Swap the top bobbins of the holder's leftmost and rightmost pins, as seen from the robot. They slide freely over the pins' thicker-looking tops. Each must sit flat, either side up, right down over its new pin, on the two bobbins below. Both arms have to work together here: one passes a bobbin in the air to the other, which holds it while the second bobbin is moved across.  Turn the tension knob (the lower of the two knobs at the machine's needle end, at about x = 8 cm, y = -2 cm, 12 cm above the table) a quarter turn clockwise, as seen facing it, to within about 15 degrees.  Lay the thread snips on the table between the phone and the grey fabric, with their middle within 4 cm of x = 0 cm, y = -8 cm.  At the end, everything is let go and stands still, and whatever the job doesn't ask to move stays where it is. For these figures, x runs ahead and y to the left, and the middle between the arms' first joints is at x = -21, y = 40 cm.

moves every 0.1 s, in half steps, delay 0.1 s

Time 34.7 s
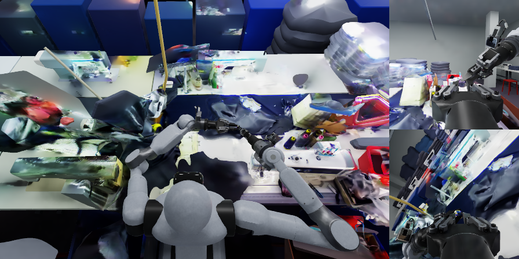C557 R564742407468545583565574485019e635714267 L567740406598493483483496402019e425760359

L500500500500500500525
L500500500500500500520
L500500500500500500506
hold
hold
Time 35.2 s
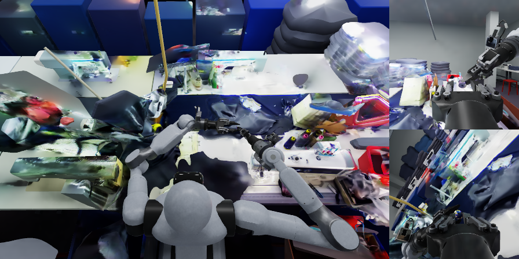C557 R564742407468545583565574485018e635714267 L567740406598493483483496402043e425760359

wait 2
R510484497
R518474495
R526472496
R520478497
R516482499
R512484499 Le492488505
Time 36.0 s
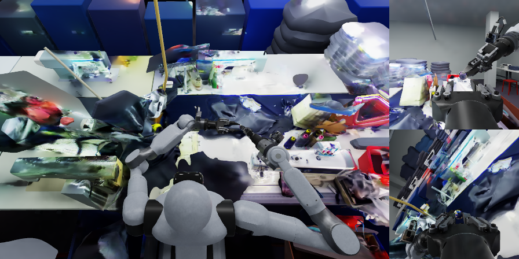C557 R567737406467545583565574485018e634714264 L567740406598493483483496402043e425760359

R512486497 Le492486505
R512488497 L500504502
R512488499
R512490499
R508494499
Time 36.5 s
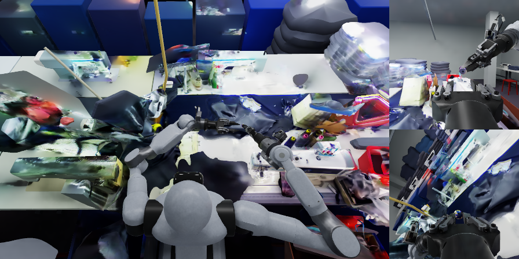C557 R569734405467545583565574485018e634714263 L567740406598493483483496402043e424759360

R504498500
hold
hold
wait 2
R508502501500504500490e498498496
R533510508498508496490e498492496
